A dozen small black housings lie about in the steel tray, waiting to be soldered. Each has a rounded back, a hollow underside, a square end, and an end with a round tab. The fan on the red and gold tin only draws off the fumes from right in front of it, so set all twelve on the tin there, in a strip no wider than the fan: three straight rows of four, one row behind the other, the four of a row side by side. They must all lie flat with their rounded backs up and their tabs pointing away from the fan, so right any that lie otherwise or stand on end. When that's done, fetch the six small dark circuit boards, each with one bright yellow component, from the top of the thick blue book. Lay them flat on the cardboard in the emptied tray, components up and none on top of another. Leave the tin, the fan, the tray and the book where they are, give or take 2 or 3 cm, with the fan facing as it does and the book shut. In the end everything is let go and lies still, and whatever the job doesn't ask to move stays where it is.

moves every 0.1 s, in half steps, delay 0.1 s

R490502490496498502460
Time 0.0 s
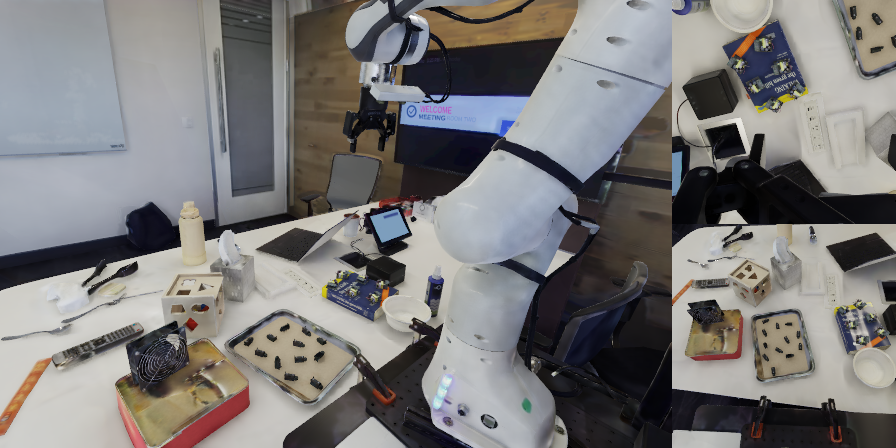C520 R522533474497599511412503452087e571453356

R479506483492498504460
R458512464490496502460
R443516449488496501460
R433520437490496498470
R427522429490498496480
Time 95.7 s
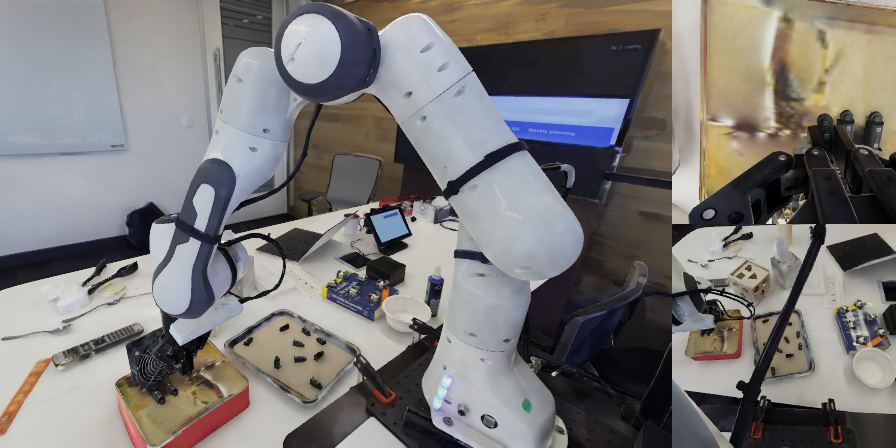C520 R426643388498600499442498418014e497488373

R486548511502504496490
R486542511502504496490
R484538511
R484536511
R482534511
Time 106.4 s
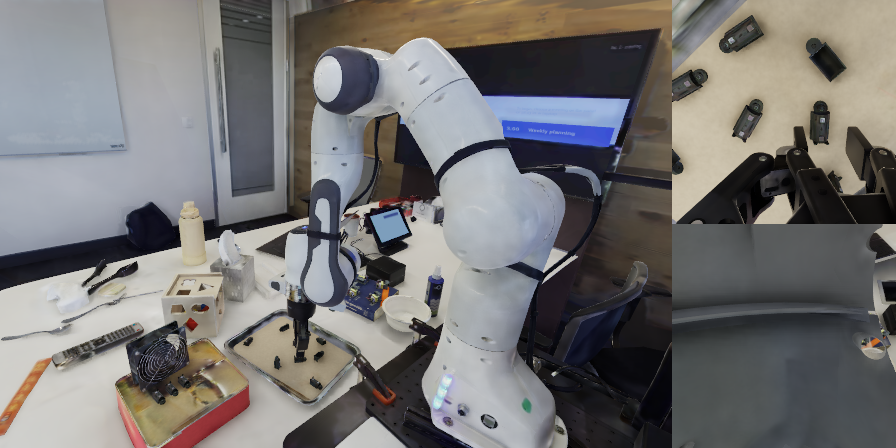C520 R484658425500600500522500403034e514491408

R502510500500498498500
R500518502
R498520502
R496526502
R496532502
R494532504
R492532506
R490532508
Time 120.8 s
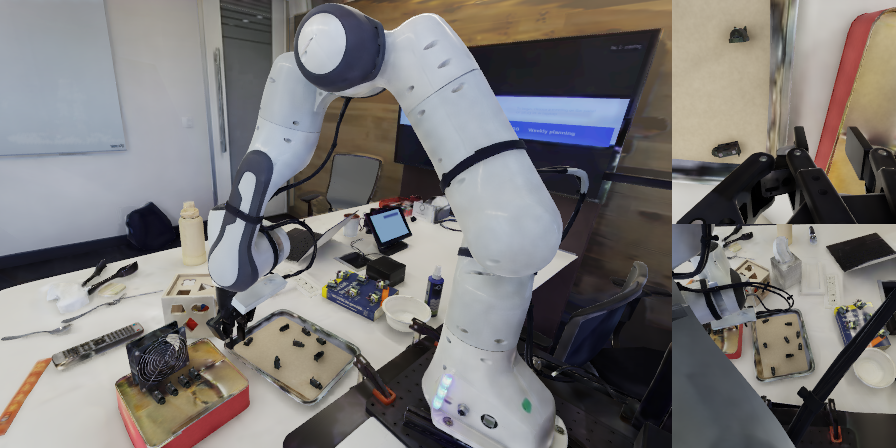C520 R448643413501600499449500414034e506484388

R556506539500488502500
R558508543502490502500
R560510545502488504500
R566514549502488504500
R556512539500490502500
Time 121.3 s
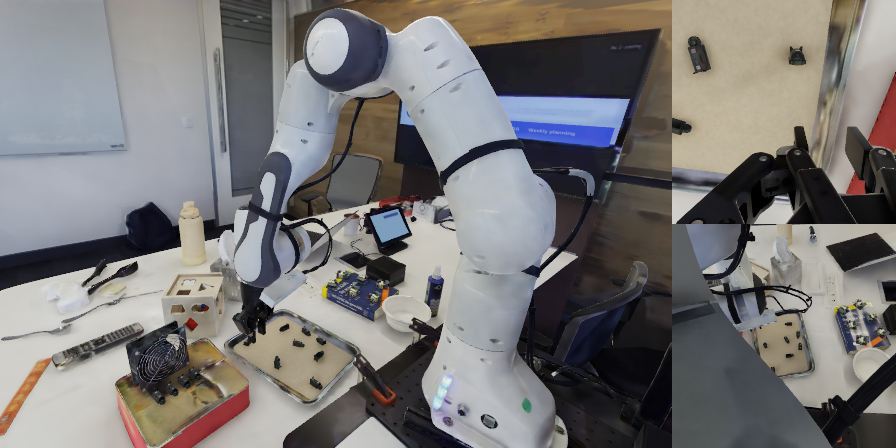C520 R460645422501600499455500411034e510483394

R556518543500490502500
R556524545500488502500
R562530549502486502500
R550530540502490502500
R546536536502490502500
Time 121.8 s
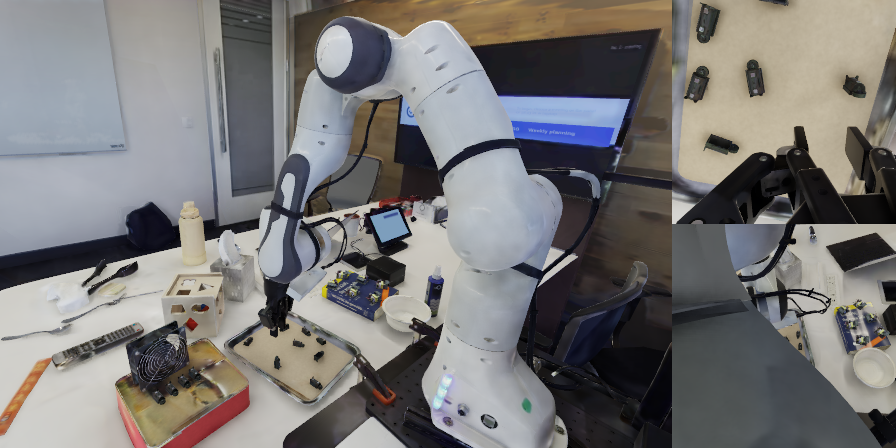C520 R471647431501600499460500408034e514484401

R538540532500490502500
R535540530502488502500
R531538531502490502500
R523534527502492502500
R517532525502492502500
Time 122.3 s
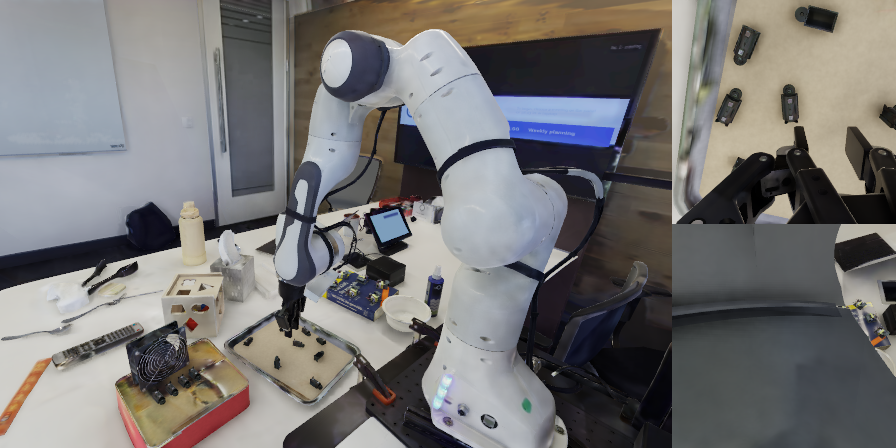C520 R479652435501600499465499406034e517487407

R511532522502492502500
R507532522502492502500
R505532520502492502500
R503532522502492502500
R503532522502492502500
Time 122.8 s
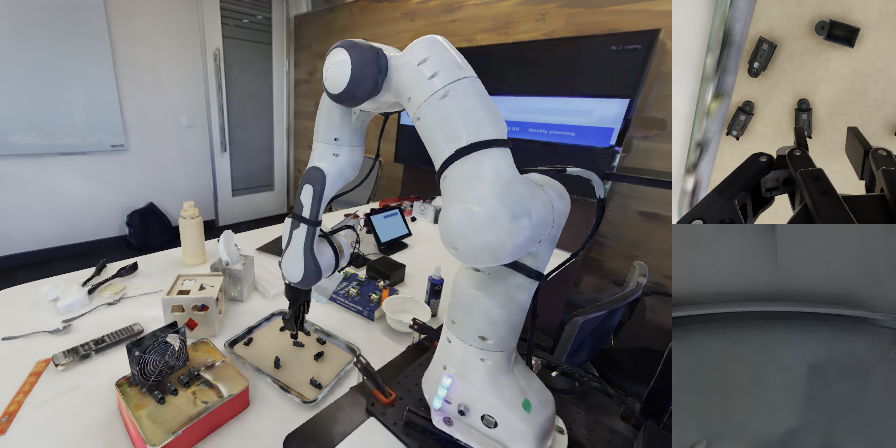C520 R481655437501600498468499405034e518489410

R501528520502494502500
R499524516502494502500
R497520514
R495516512
R495516512
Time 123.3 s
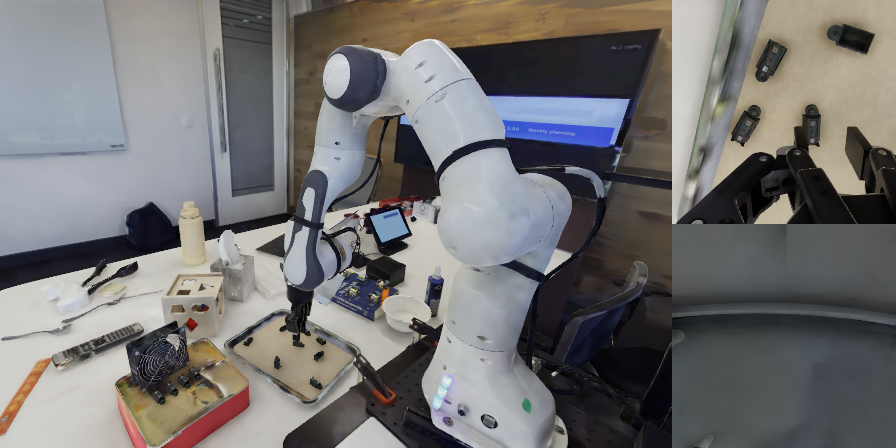C520 R482656438501600498470498405034e518491411

R495516512
R496514510
R498512508
R500506506
R500502504
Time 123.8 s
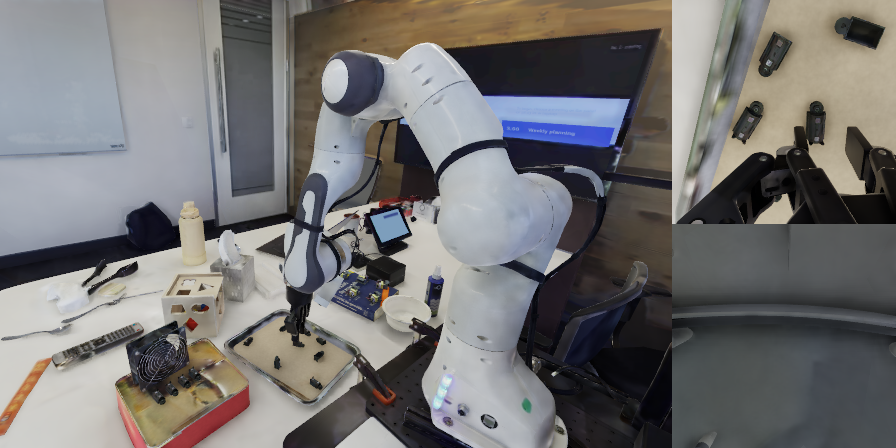C520 R481658439500600499471499404034e517493412

hold
R502496500
R502496500
R502496498
R502496498
R502496498
R502496498
R502496498
R500496498
R500496498
R500496498
R502496498
R502496498
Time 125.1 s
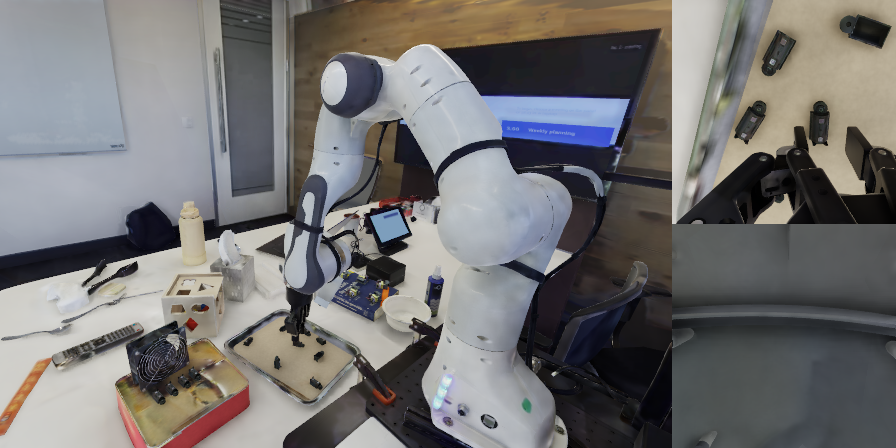C520 R481659440500600499472499404034e517493412

R502496498
R502496498
R502498498
R504498498
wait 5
R496512502
R494520504
R494522504
R494528504
R492534504
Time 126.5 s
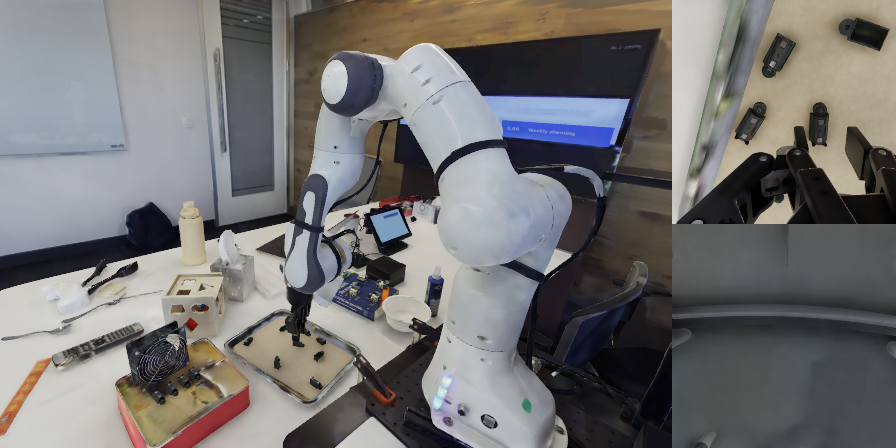C520 R482658439500600499472499404034e517493412

R492534506
R490534508
R488532509
R488532509
R488530507
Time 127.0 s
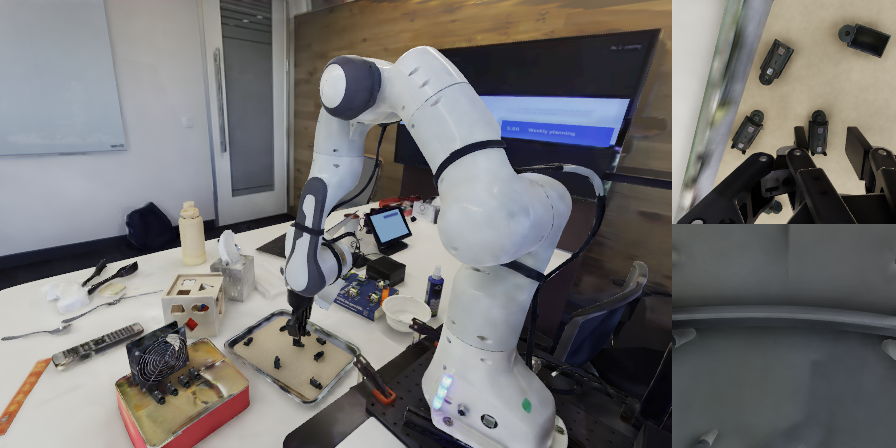C520 R483660439501600499472499404034e516495413

R490530506
R490530506
R490528508
R490526508
R488524509
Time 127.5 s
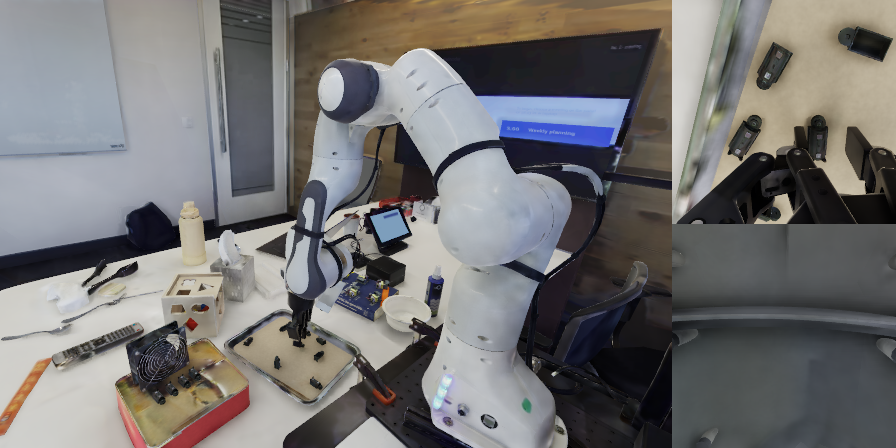C520 R483662438501600499472499404034e516496413

R488522509
R486522509
R488522509
R490520508
R492516504
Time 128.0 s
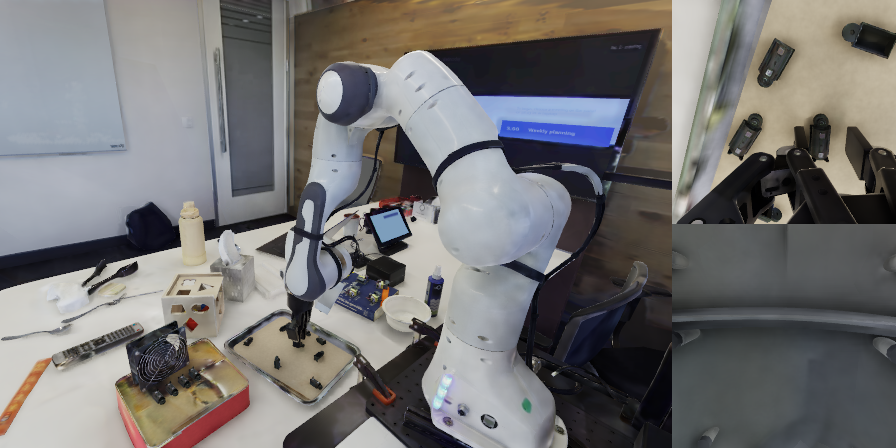C520 R482664439500600499472499404034e515497414

R496508502
R498502502
hold
R500494500
R502494498
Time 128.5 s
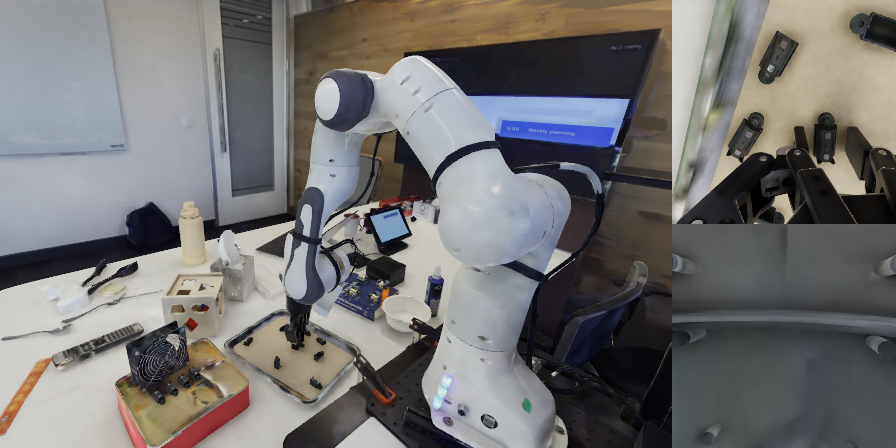C520 R481665440500600499471499404034e514499414

R502494498
R502494498
R502494498
R502494498
R502496498
R502496498
R502496498
R502496498
R502496498
R502496496
R504498496
R504498496
R502500498
R502500498
hold
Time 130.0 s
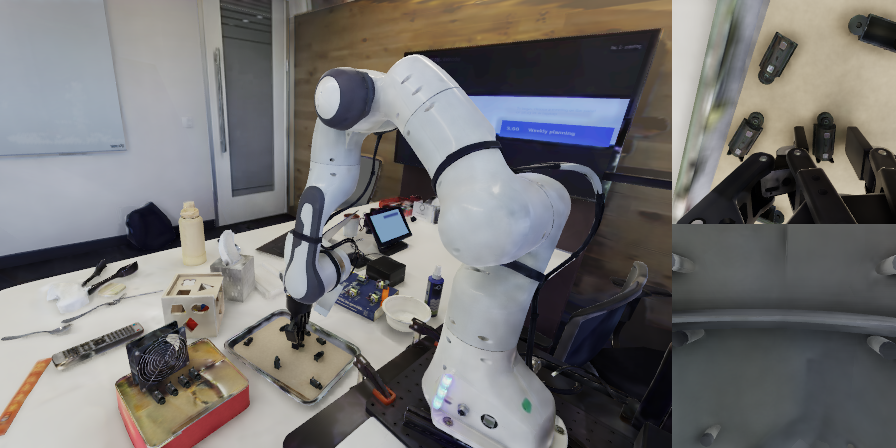C520 R482665439500600499471499404034e515499414

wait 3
R500500500500502500466
R498500500500502500466
R500500500500500500470
R500500500500500500480
R500500500500500500486
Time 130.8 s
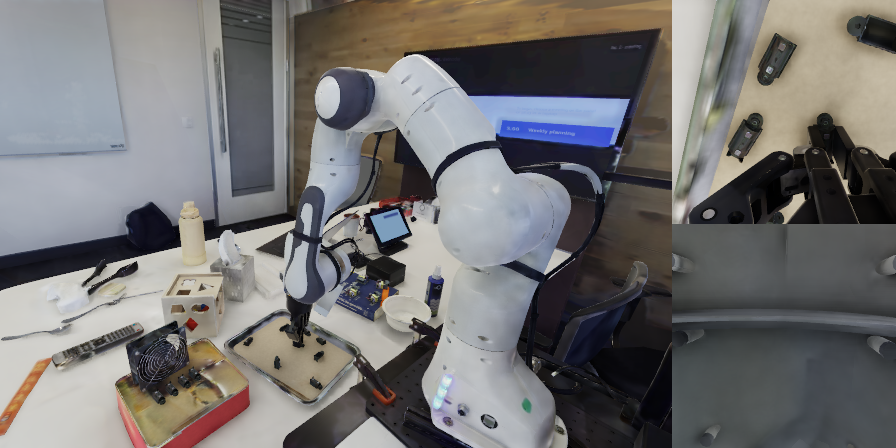C520 R482665439500600499471499404014e515498414

R500500500500500500486
R500500500500500500486
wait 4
R500490500
R500478500
R492456492500504500490
R485436483500508500490
R470430461500510498490
R457432442498510498490
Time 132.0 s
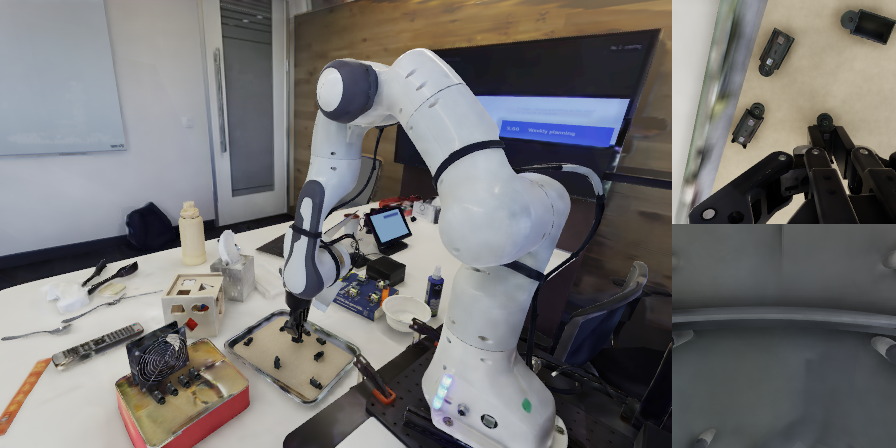C520 R480659439500600500468500405014e515494410

R451438430498510498490
R446450422498510498490
R446458422498510498490
R446464424498510500490
R461476446498508500490
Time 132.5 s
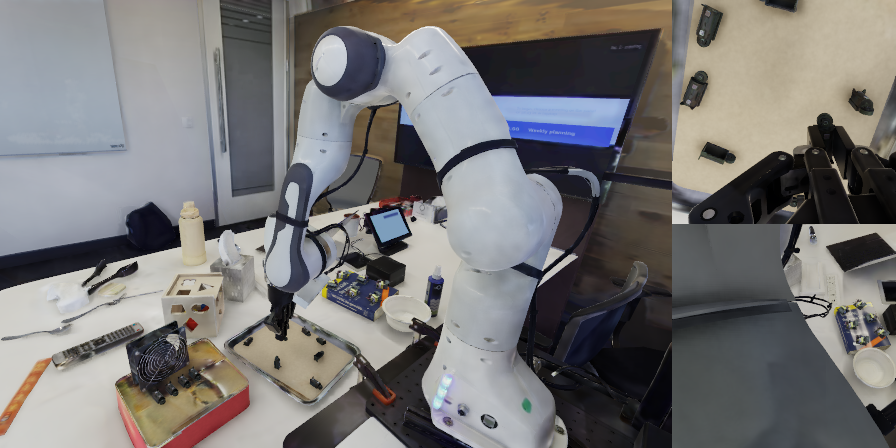C520 R469649426500600500463500407014e512486400

R459478446498508500490
R457480444498510498490
R447480434498510498490
R455484446498508498490
R451484444498508498490
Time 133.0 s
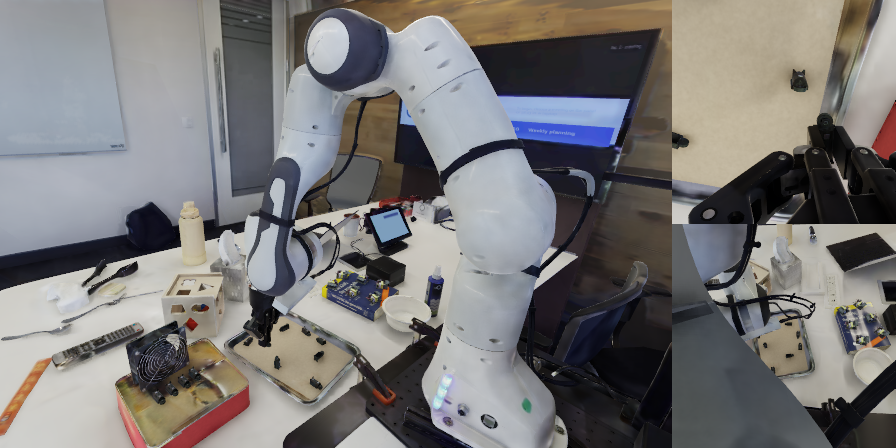C520 R460646414500600500459500409014e509483391

R447486444498510498490
R441486441500510498490
R448490454500508500490
R446492453500508500490
R444496453500508498490
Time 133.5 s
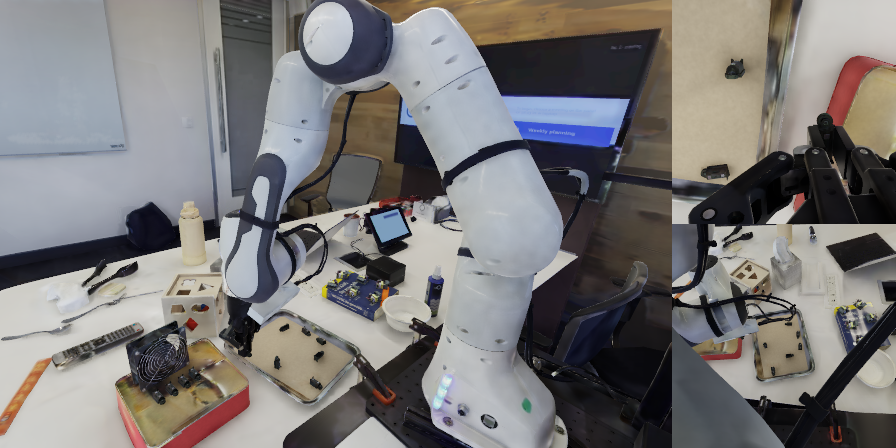C520 R452643402499600500454499411014e506481383

R437496447500510498490
R446498461500508498490
R442500457500508498490
R440502455500508498490
R434504449500510498490
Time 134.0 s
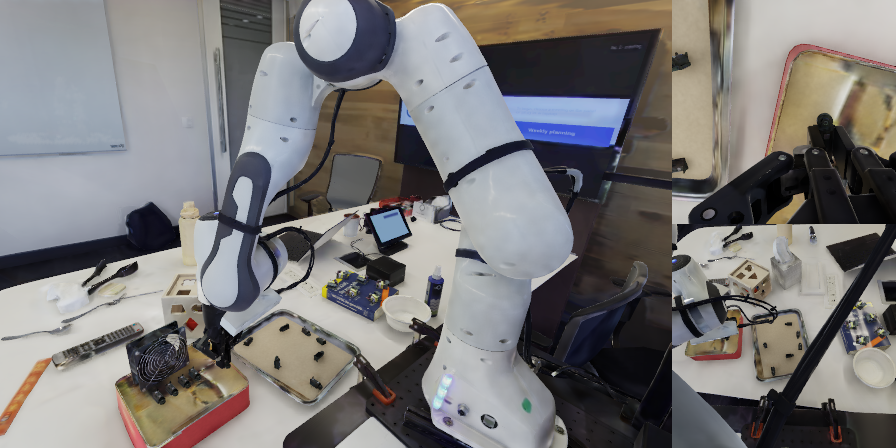C520 R443641391499600499450499413014e503481376

R444506461502508498490
R442512459502508498490
R438518455502510496490
R434522451500510496490
R429528447500512498490
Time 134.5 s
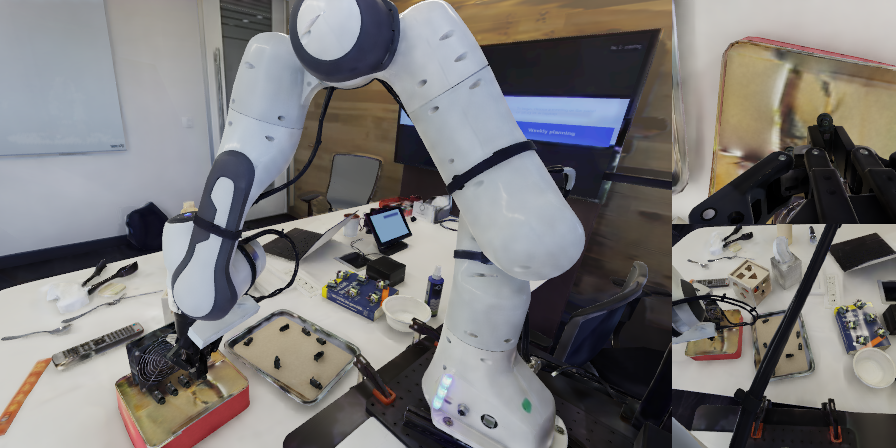C520 R434639380499600499446499416014e501482369

R432532453502512498490
R440536461502510498490
R455534480502508498490
R468542496502506498490
R478548509
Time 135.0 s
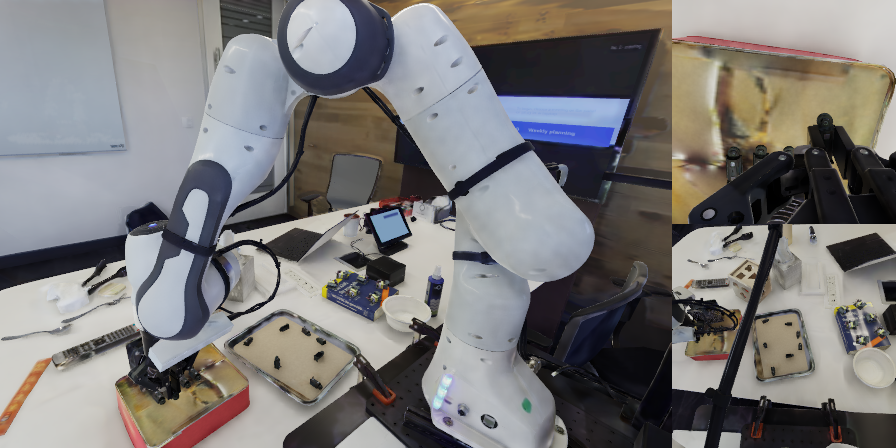C520 R426641371499600499442499419014e497486364

R483552513
R483544513
R482542511
R480538509
R482538509
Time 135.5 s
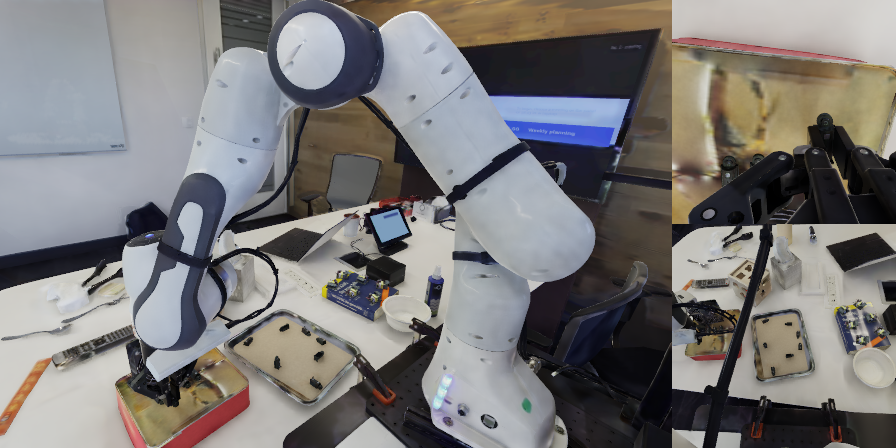C520 R426645371500600499441500419014e495489364

R480538509
R478538509
R476536509
R474534509
R476530509
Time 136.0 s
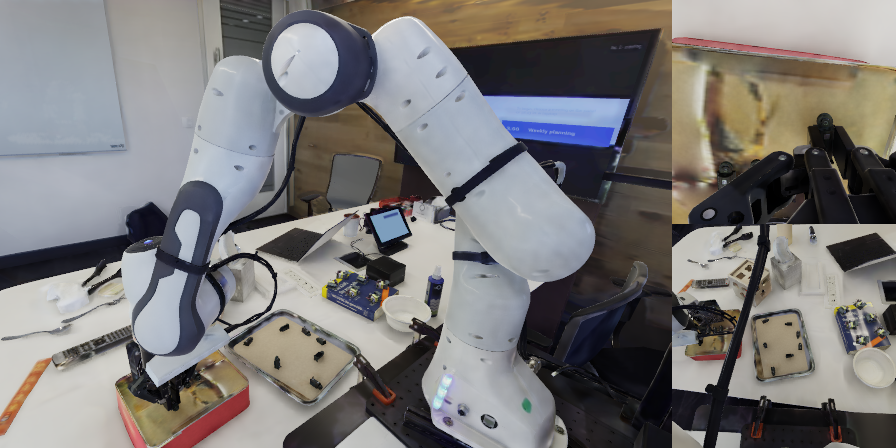C520 R425648371501600499441500419014e493491364

R478526509
R480524509
R482522509
R484520507
R488516507
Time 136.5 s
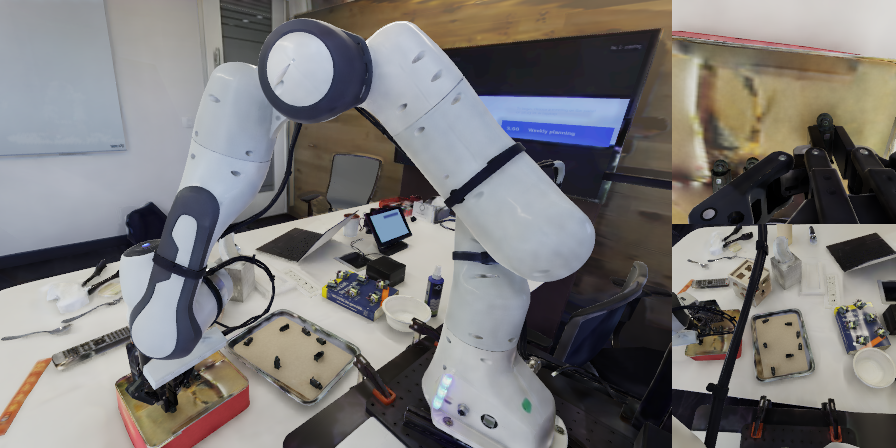C520 R424650372500600500441500419014e492493364

R494508504
R498502502
hold
R502494500
R502494500
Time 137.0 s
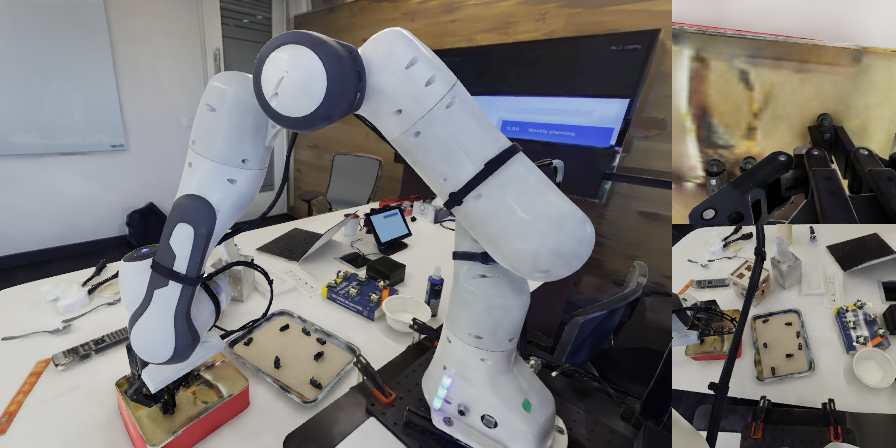C520 R422651372500600500441500420014e491495364

R502494500
R504496498
R504496500
R504496498
R504496498
R504496498
R504496500
R504496498
R504496500
R504496500
R504496500
R504496500
R504496500
R504496500
R504496500
R504498498
R504498498
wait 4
